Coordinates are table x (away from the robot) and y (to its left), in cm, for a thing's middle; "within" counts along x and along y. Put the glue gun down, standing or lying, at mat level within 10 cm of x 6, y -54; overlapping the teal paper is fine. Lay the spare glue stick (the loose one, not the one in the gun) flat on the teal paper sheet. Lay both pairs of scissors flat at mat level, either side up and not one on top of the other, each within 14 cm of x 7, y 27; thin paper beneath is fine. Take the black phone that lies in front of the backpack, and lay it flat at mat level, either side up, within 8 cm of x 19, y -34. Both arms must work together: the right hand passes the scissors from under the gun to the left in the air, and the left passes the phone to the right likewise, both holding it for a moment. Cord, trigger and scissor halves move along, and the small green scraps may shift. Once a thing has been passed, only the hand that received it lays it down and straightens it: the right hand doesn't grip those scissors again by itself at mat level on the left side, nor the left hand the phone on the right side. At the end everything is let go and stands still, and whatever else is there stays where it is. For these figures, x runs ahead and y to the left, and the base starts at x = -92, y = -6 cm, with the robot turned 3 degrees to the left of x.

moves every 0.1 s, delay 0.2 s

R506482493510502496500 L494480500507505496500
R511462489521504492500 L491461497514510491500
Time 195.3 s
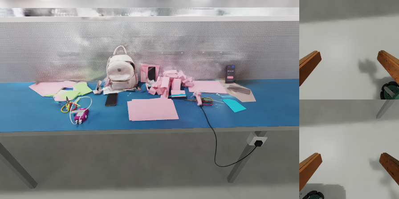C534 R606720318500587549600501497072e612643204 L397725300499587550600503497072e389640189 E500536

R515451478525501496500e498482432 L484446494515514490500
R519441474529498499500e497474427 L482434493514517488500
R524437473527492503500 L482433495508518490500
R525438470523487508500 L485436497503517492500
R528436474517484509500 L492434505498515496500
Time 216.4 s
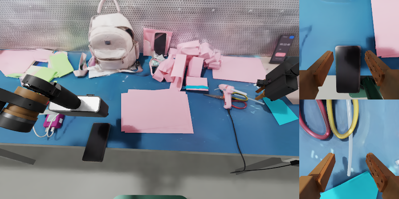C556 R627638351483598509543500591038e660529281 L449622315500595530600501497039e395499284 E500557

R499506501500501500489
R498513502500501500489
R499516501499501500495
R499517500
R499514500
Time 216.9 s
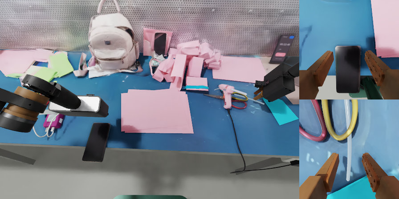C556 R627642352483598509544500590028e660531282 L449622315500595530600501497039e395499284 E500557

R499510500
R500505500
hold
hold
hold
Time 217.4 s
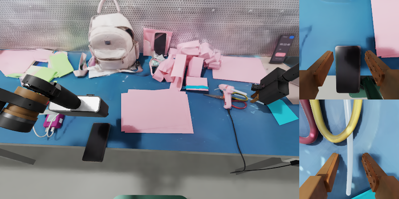C556 R627647352483598508544500590028e659534284 L449622315500595530600501497039e395499284 E500557

R500500500500500499473
R499500500500500500473
R499500500500500500482
R501500500500500500495
R500500500500500500495
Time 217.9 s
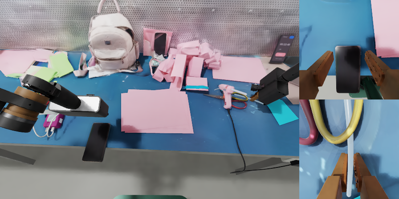C556 R626647352483598508544500590007e659534284 L449622315500595530600501497039e395499284 E500557

R499500500500500500495
R503497499
R509495497
R519496494
R526497492
R530498491
R531498491
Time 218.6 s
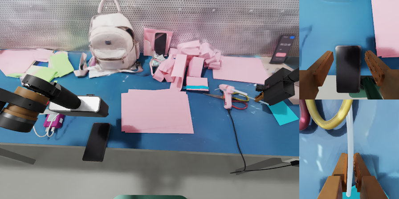C556 R632646350483598508544500590006e661533281 L449622315500595530600501497039e395499284 E500557

R529497489500508500495
R528496487500516500495
R528494485500521500495
R528493484501525500495
R525495485501524500495
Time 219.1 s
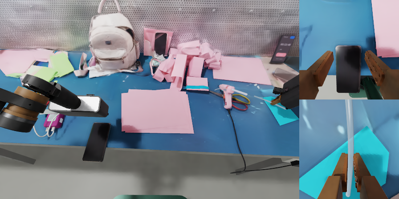C556 R650644343485598512562500578006e669530271 L449622315500595530600501497039e395499284 E500557

R523497486500522500495
R513502492500512500495
R503508498
R500509500
R500509500
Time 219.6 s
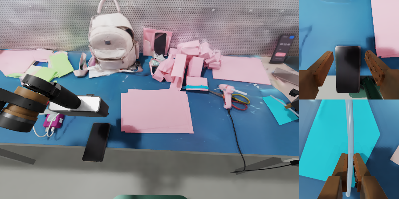C556 R659643338489598517583499556006e674526264 L449622315500595530600501497039e395499284 E500557

R499505500
hold
hold
hold
R500500500500500500540
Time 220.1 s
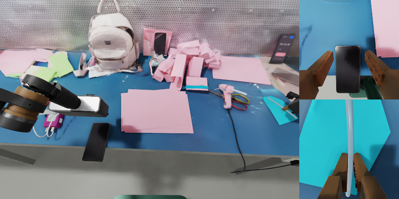C556 R659646338489598516583500556006e673527265 L449622315500595530600501497039e395499284 E500557

R500499500500500500540
R500498500500500500540
R500498500500500500533
R500488500500500500521
R500478500500500500510
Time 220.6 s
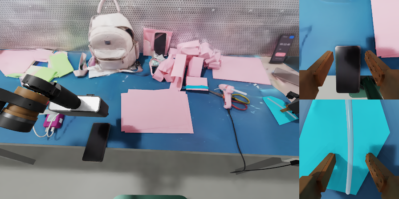C556 R659646338489598517583499556042e673527265 L449622315500595530600501497039e395499284 E500557

R487471508498505499500
R473467516496510499500
R459469523495514498500
R451472528494518497500
R448473529493517497500
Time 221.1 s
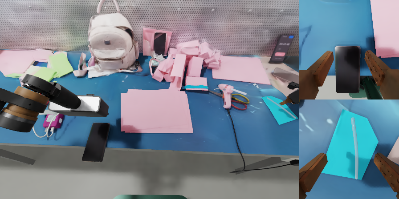C556 R650633342492599513589501545058e666519269 L449622315500595530600501497039e395499284 E500557

R448473529494517497500
R446479524495515497500
R444483520495513498500
R443491513497508498500
R442498506499504499500
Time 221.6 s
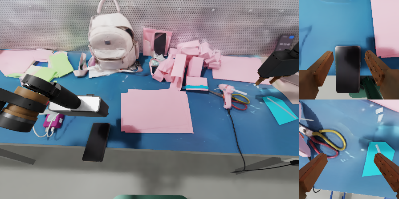C556 R619618357499600502600500510058e638512287 L449622315500595530600501497039e395499284 E500557

R448503500
R455504498
R470503498
R482502499e483498503
R492501499e490498501
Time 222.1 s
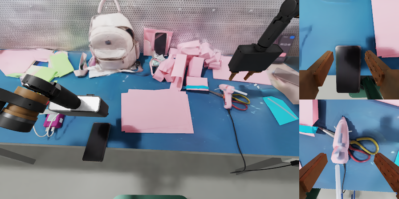C556 R595618358500600501600500506058e622511293 L449622315500595530600501497039e395499284 E500557

hold
hold
hold
R501511500500501499500
R502522501
R502527500499502500500
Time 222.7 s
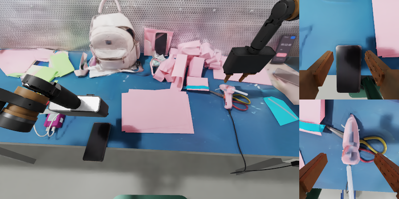C556 R592620358500600501600500505058e618512294 L449622315500595530600501497039e395499284 E500557

R502529500
R501523500
R501516499
R500508499
R500502500
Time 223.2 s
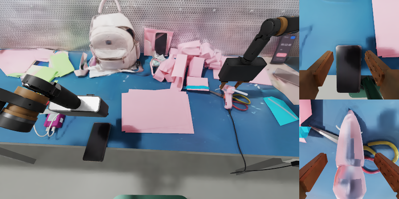C556 R592633357501600500600499504058e617518297 L449622315500595530600501497039e395499284 E500557

hold
hold
hold
hold
R500500500500501500460
R500500500500501500460
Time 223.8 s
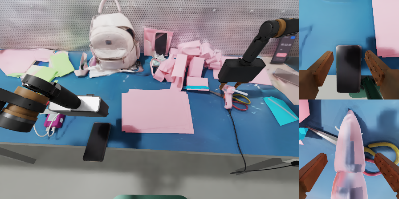C556 R592634357501600500600499504058e617519297 L449622315500595530600501497039e395499284 E500557

R501500500500500500470
R500500500500500500481
R500500499500500500484
R500500500500500500484
R500500500500500500484
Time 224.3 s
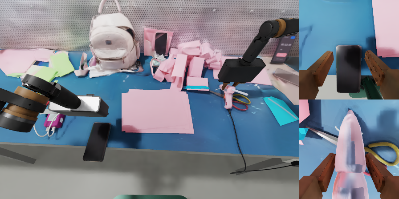C556 R592634357501600500600499503035e617518297 L449622315500595530600501497039e395499284 E500557

R500490499 L505499503498495498500
R500479500 L510498507497491497500
R503470498501499500490 L517496512495484495500
R507465495501497500490 L523495515492478493500
R523478481500489500490 L526495517491477493500
R538494467500483500490 L528495519491475492500
R543499463500482500490 L529495519491475492500
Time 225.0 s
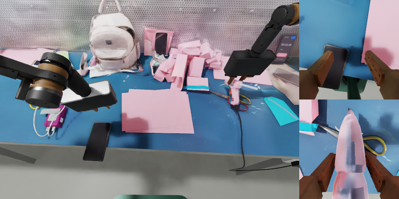C556 R595622355501600500600499509035e621511292 L457620321502598521596493527039e398502286 E500557

R543500462500482500490 L528495518491475492500
R543500462500482501490 L527495517492476492500
R545500461500481500490e537488468 L526495517492477492500
R543500462500482500490e533489466 L526495517491476493500
R542500463500482500490 L527495518491475493500
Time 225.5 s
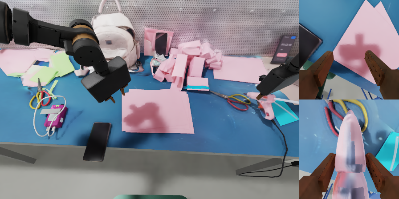C556 R621621332501600500588499548035e645503277 L473616333512599506567488573039e405512292 E500557

R534510470500486500490 L528495519491475492500
R526519477500489501490 L527495518491475492500
R513524487499494501490 L523496515493479493500
R503526496 L519497513494483494500
R500519500 L513498509496488496500
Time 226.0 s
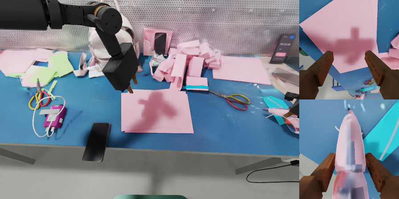C556 R637627319501600501574498568035e658502265 L486613342524597498528495596039e412521295 E500557

R499511500 L508499505497493498500
R499505500 L504500501498497499500
hold
hold
hold
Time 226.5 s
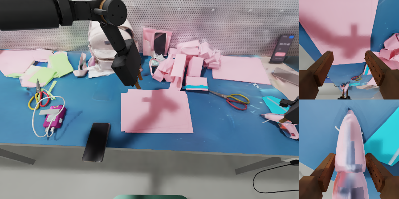C556 R637634318501600500574499568035e659506268 L491612345530595497512500599039e416524296 E500557

hold
hold
hold
R500500501501500500517
R500500501501500500517
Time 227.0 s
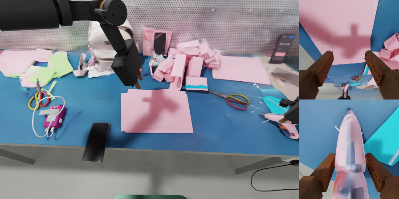C556 R637634318501600500574499568035e658506268 L491612345530595497512500599039e416524296 E500557

R499498501500500500510
R500498500
R498488502
R496478505
R489472514502496502500
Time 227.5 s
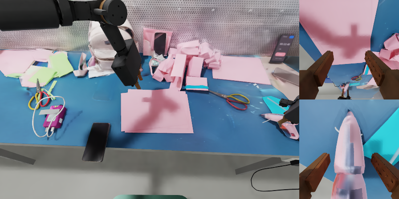C556 R637633318501600500574499568051e659506268 L491612345530595497512500599039e416524296 E500557

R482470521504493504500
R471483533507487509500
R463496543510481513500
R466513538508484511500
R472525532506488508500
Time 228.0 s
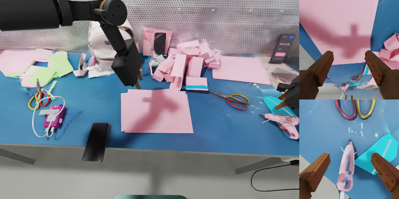C556 R626621330490599507561500580051e659505267 L491612345530595497512500599039e416524296 E500557

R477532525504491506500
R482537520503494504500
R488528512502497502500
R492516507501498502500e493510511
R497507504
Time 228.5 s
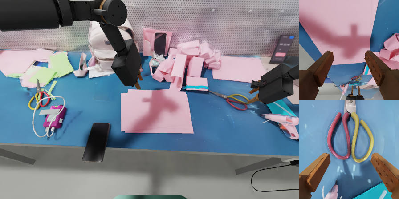C556 R613635345476596513544499590051e658520278 L491612345530595497512500599039e416524296 E500557

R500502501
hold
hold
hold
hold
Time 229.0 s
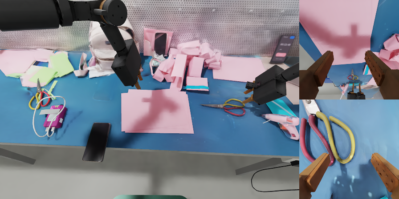C556 R611637347473595514543499590051e657522281 L491612345530595497512500599039e416524296 E500557

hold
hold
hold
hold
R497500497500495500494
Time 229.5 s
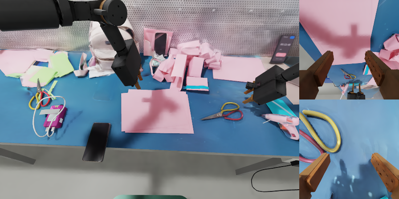C556 R611637347473595514543499590051e657523281 L491612345530595497512500599039e416524296 E500557

R494500494500490500494
R489500489499482500500
R485501484499474499500
R483501484500473500500
R483500485500473500500
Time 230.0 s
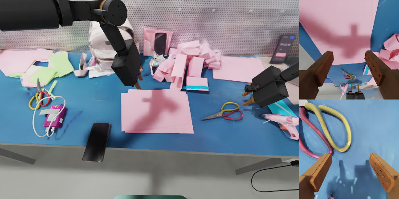C556 R607638342472596505516499599046e656524282 L491612345530595497512500599039e416524296 E500557

R485500486500476500500
R486500488500478500500
R491500492500485500500
R494500496500492500500
R497500498500497500500
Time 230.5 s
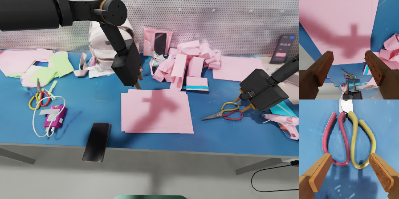C556 R599638335472596493474500596046e654526285 L491612345530595497512500599039e416524296 E500557

hold
hold
hold
R500507500500499500486
R499514500500499500486
R498517500499500500494
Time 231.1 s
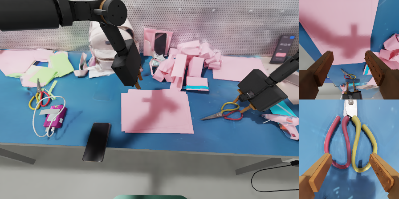C556 R599639334473596492471500596038e653527286 L491612345530595497512500599039e416524296 E500557

R499519500
R500515500
R500510500
R500505500
hold
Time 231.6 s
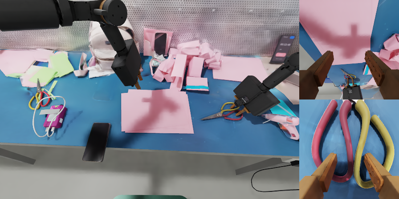C556 R599647334473596491470501595033e652532288 L491612345530595497512500599039e416524296 E500557

hold
hold
R500500500500500501467
R500500500500500501467
R500500500500500500477
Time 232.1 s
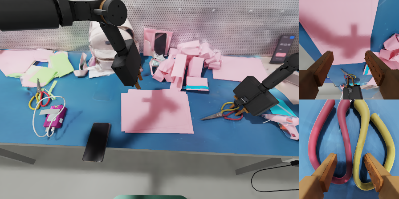C556 R598647335473596492470500595023e652532288 L491612345530595497512500599039e416524296 E500557

R500500500500500500482
R500500500500500500482
R500500500500500500482
R499490500
R500480500
R486474502501504500490
R472471503501508500490
